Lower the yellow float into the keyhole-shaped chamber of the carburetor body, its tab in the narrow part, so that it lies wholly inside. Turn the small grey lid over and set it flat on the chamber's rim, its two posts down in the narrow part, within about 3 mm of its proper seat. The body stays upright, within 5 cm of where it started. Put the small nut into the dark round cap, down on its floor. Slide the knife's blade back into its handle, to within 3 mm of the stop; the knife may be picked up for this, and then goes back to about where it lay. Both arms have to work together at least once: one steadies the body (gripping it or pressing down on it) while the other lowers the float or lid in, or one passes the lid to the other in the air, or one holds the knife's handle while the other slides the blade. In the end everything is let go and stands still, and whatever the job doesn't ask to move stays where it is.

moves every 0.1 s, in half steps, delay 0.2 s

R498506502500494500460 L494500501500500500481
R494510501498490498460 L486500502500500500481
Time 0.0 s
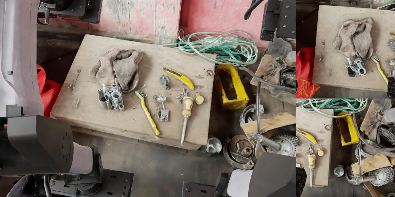C560 R569593339508587548599499485094 L462597357503589546599503487094

R487526504498476498480 L471500504500500500490
R481534509499464496500 L458500508
R476540513501454496500 L452498510
R470534516505448495500 L452494511502508498500
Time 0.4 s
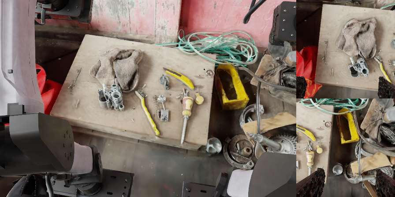C560 R568598338506590544600498492055 L457598357501589546600504491076

R467532518507444495500 L454488512504512499500
R465532517507442495500 L456482514506512497500
R465532517507440495500 L460482513506514497500
R463534517506438497500 L462486511505512497500
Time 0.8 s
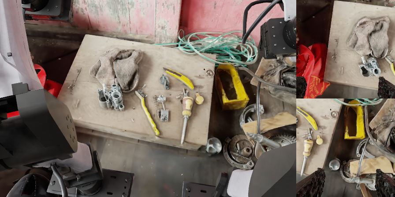C560 R566605339499591541599496511055 L447599358500590544600504493076

R461536519505438497500 L475488507505512497500
R459540519504436499500 L486488502503512496500
R457546520502436498500 L500486500503512496500
R457550518500438498500 L508486499503510496500
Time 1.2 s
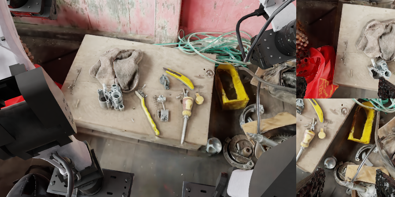C560 R563611340491592539593493537055 L439599360500589546600504492076

R457550518500438500500 L513488496503508496500
R459548517500438500500 L513490496501508494500
R460550515500438500500 L513490496501506494500
R458550514500438500500 L513490496501506494500
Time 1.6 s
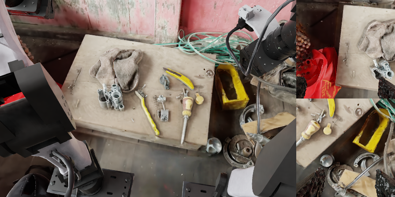C560 R560619342483593533579492561055 L438598361501589546599504490076

R458550512498438502500 L511492495501504496500
R458550510498440502500 L506496497
R458552508498440502500 L503498496
R457552506498440502500
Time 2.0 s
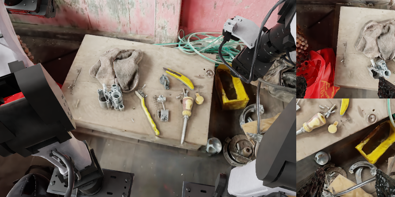C560 R556628345477594525556492582055 L440597360504588547599503488076

R457552506496440501500
R457552504496440501500
R459554502494442501500
R462554499492442501500
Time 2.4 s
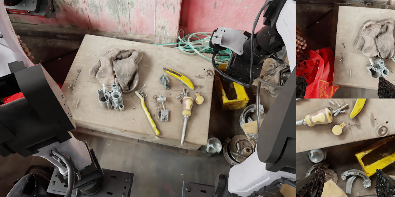C560 R552636347474595516531493595055 L440597360504588546599502487076

R464556499492442501500
R464556497492442499500
R466554497492442499500
R468552496492442497500
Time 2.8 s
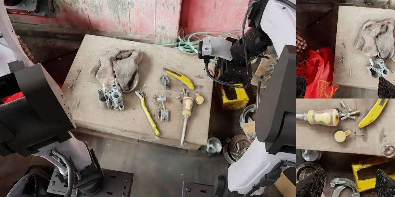C560 R548643349472596508508494599055 L440597360504588546599502487076

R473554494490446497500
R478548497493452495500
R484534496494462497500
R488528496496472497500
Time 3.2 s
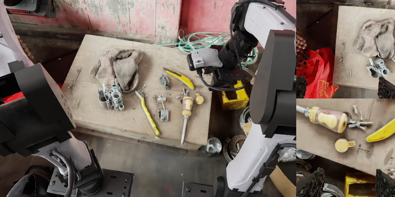C560 R544652350473596498482497598055 L440597360504588546599502487076

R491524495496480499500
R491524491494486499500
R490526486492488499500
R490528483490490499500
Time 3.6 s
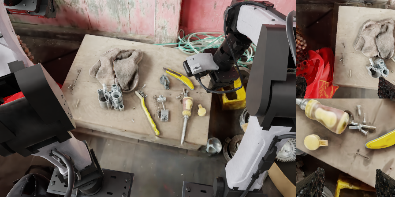C560 R543656352475597496470496595055 L440597360504588546599502487076

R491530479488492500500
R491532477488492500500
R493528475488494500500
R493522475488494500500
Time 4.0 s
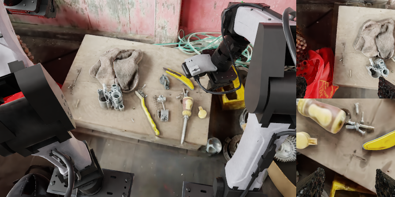C560 R543659353476597497467495594055 L440597360504588546599502487076

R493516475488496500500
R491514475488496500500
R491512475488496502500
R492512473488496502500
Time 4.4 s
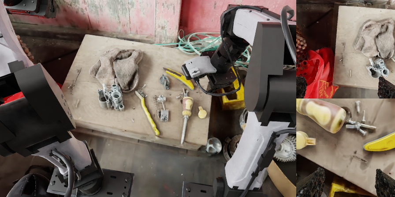C560 R543660353476597497467495594055 L440597360504588546599502487076

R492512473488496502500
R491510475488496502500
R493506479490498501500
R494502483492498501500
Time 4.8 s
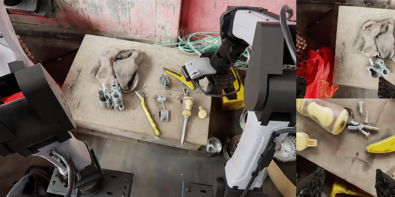C560 R543661353476597495466496594055 L440597360504588546599502487075

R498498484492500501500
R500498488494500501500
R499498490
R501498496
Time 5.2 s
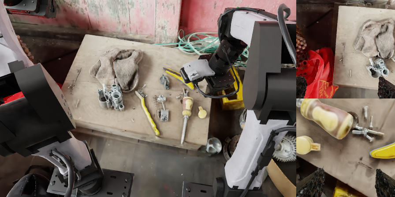C560 R542662351476597492465499594055 L440597360504588546599502487075

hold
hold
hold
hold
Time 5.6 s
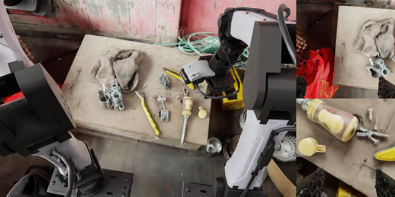C560 R542662350476597491465500594055 L440597360504588546599502487075

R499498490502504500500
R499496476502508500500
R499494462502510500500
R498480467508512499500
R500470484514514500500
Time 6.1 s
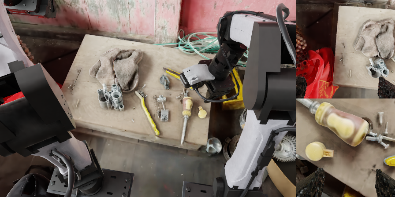C560 R542664345475596486465505594055 L440597360504588546599502487075

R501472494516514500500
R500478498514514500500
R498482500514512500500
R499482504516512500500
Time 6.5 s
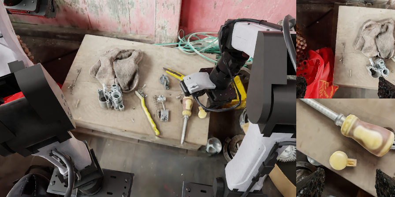C560 R541662338475596485468506595055 L440597360504588546599502487075

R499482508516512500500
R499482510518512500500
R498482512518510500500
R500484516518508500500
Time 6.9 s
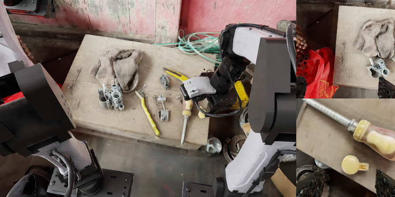C560 R541662335475596485471507595055 L440597360504589546599502487075

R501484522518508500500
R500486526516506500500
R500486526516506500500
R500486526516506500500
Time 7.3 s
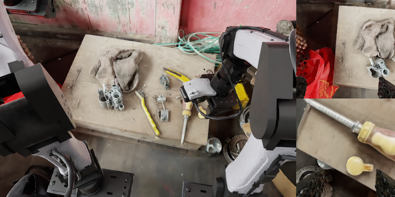C560 R541662333476596486472507596055 L440597360504589546599502487075

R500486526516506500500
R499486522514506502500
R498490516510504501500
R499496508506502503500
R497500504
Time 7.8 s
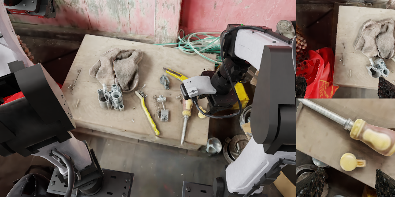C560 R541660336476597492474502596055 L440597360504589546599502487075

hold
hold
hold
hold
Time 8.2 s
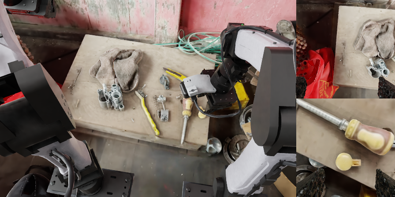C560 R541660337475597494474500597055 L440597360504588546599502487075

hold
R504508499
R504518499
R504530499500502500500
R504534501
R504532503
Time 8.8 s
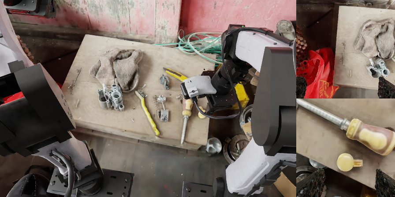C560 R541661336474596494475500597055 L440597360504588546599502487075

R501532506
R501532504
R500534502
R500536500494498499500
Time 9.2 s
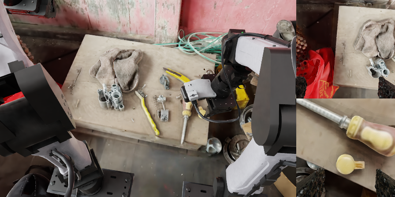C560 R542664336474597496476497597055 L440597360504588546599502487075

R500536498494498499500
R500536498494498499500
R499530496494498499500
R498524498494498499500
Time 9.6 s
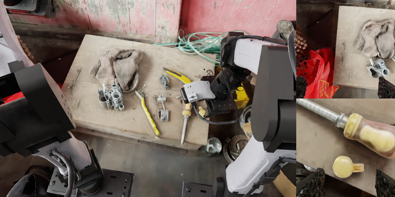C560 R542667337474597497476497597055 L440597360504588546599502487075

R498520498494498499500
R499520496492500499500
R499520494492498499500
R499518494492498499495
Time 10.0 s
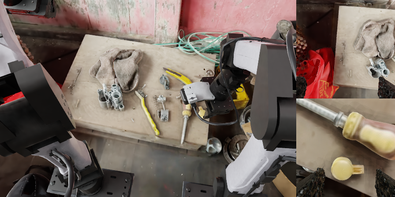C560 R542668337475597497476496597055 L440597360504588546599502487075

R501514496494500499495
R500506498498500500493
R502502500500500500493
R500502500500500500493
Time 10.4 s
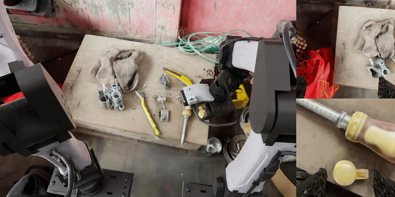C560 R542670336474596494476499597050 L440597360504588546599502487075

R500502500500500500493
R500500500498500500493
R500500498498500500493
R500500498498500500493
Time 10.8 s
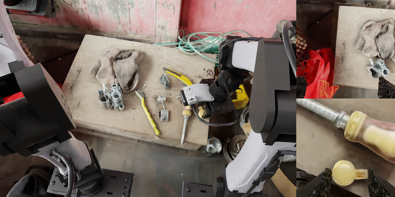C560 R542670336474596494476499597039 L440597360504588546599502487075

R500498500500500500493
R500498500500500500493
R500498500500500500495
R500498500500500500506
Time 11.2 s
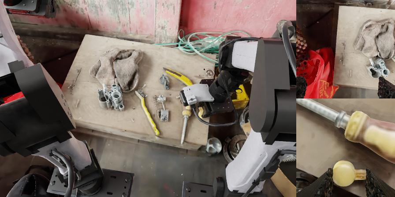C560 R542670336474596494476500597035 L440597360504588546599502487075

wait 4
R500492500
R500484500
R500464500
R500446500
R490426501
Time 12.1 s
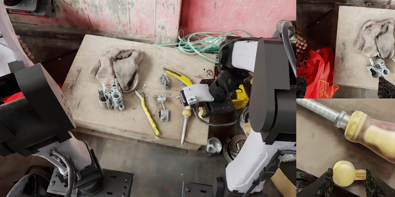C560 R542670336474596494476500597035 L440597360504588546599502487075

R478414499502498498500
R450410497500496500500
R422410495498494500500
R410428494496494499500
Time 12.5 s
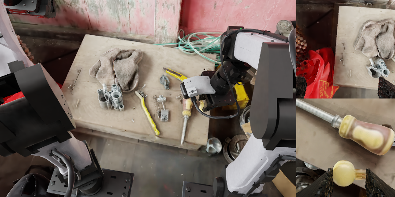C560 R540662338474597495476498597035 L440597360504588546599502487075

R410442494496498499500
R422454493496500499500
R422466497
R419476503496500499500
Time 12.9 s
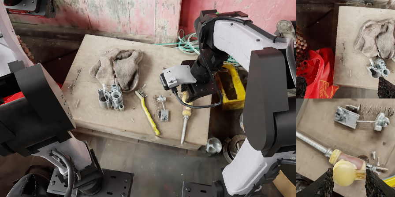C560 R526653340475597494469498595035 L440597360504588546599502487075

R417488503
R415496504494500499500
R415498504496500499500
R414496508498500500500
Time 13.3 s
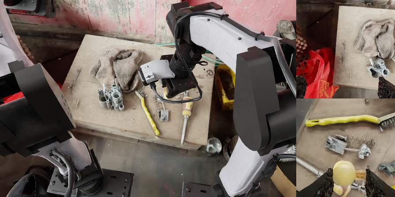C560 R513650341476597493467498594035 L440597360504588546599502487075

R412494512500498502500
R411494514
R413496514500498502500
R412496512
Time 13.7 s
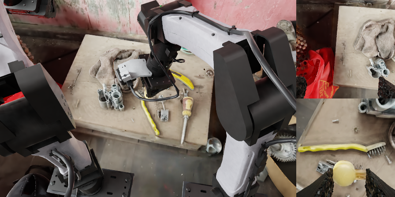C560 R499650342476597491464500593035 L440597360504588546599502487075

R410496512500498500500
R412496508498498500500
R419500505498496498500
R431506503
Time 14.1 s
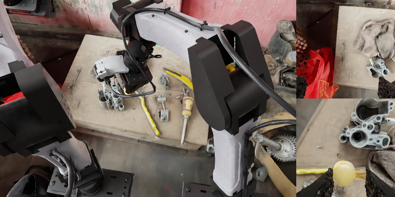C560 R485650345475596491461498592035 L440597360504588546599502487075

R443508502496498497500
R455506502
R467510502
R476514497
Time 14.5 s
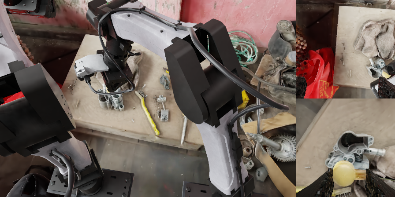C560 R473651347475596490459499591035 L440597360504588546599502487075

R480518495
R480518499500498498500
R480516501
R481514505
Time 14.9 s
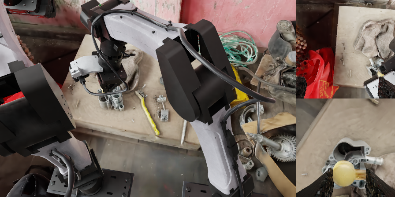C560 R471653346476596489460501592035 L440597360504588546599502487075

R483514506
R485514508
R485512508506498503500
R485512508
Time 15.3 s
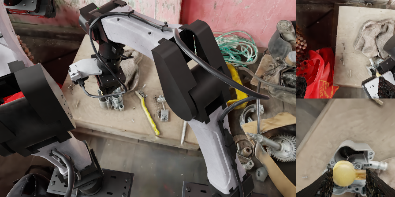C560 R470654345477597488459502591035 L440597360504588546599502487075

R485512506
R487512506
R487512506
R489512505
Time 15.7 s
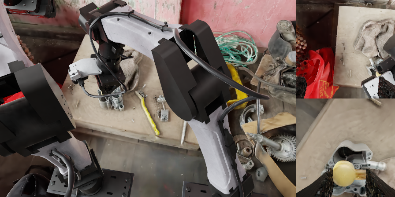C560 R470654346477597488459501591035 L440597360504588546599502487075

R494508503
R498504502
hold
R504504501
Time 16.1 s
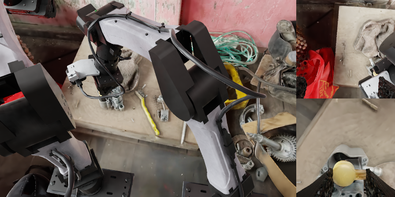C560 R468656346476596490458499591035 L440597360504588546599502487075

R504502499
hold
hold
hold
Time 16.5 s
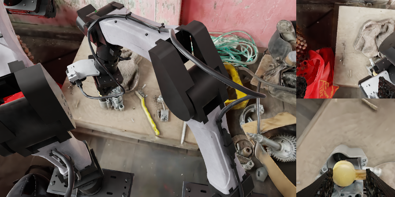C560 R468656346476597490458499591035 L440597360504588546599502487075

hold
R501504496
R499506492
R499508490
R495504489
R495498495
R496494497
R497494495
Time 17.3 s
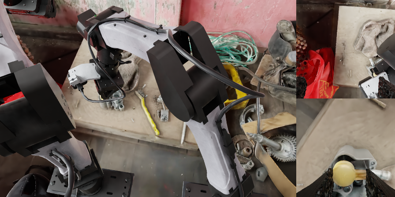C560 R469658345478597488459501591035 L440597360504588546599502487075

R497494495
R497494495
R497494495
R497494495
R497494495
R494496497
R492498497
R494498497
R494498497
R492498497
R494498497
R494498497
R494498497
R494498497
R494498497
R492498497
R492498497
R494498497
R492498497
R492498497
R494498497
R494498497
R492498497
R492498497
R494498497
R494500497
R494502497
R494504497
R494506497
R494508497
R494510497
R494510497
R494508497
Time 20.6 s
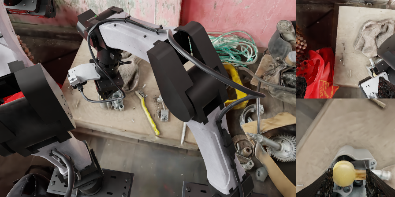C560 R469658345477597489459501591035 L440597360504588546599502487075

R494508497
R494508497
R494508497
R494508497
R494508497
R494508497
R494502497
R494496497
R494488497
R494482497
R494486499
R492488501
R492490499
R492492499
R492492501
R492492501
R492492499
R492492499
R492492499
R492492499
R492492501
R492492499
R492494499
R492496497
R494496497
R494496497
R495496495
R495496495
R495496495
R495496495
R497496495
R495496495
R495496495
R494496497
R494496497
R494496497
R494496497
R494496497
R494496497
R494496497
R494496497
R494496497
R494500497
R494502497
R496504497
R497506495
R497506495
R497508495
R497508495
R497508495
R497508495
R497508495
R497508495
R497508495
R497508495
R497508495
R497502495
R497494495
R497488495
R496482497
R494484499
R494486499
R494490499
R494492499
R494492499
R494492499
R494492499
R494492499
R494492499
R494492499
R494492499
R494492499
R494494497
R497496495
R497496495
R497496495
R497496495
R497496495
R497496495
R497496495
R497496495
R497496495
R497496495
R497496495
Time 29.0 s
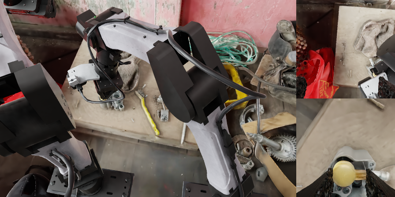C560 R468658345477597490459500591035 L440597360504588547599502487075

R497496495
R497496495
R496496497
R498492500
R498492500
R498492500
R498490500
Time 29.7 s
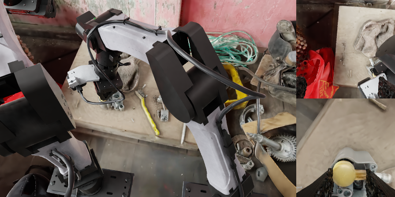C560 R468659344477597489459500591035 L440597360504588547599502487075

R498490500
R498490500
R498490500
R498492500
R498492500
R498492500
R498492500
R498492500
R498492500
R498492500
R498492500
R498494500
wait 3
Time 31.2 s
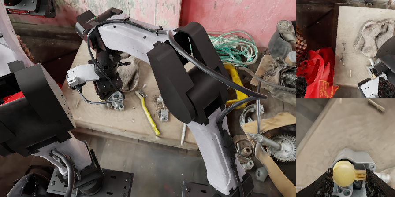C560 R468658344476597490459500591035 L440597360504588547599502487075

R502500502
R502502502
R502504502
R502506502
R502510502
R502512502
R502512502
R502512502
R502512502
R502512502
R502512502
R502510502
R502508502
R502506502
R502506500
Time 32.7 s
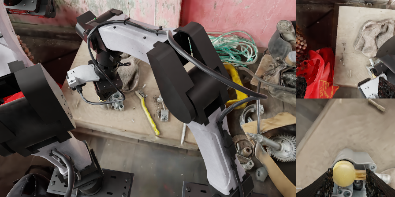C560 R468659344476597490459499591035 L440597360504588547599502487075

R502504500
R502504500
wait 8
R500502500498500498514
R500502500498500498509
hold
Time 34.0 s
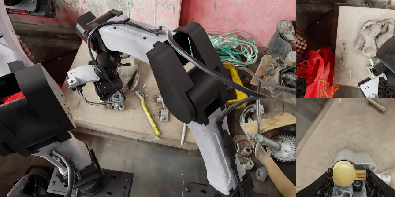C560 R468659344476597490459499591037 L440597360504588547599502487075

hold
hold
hold
hold
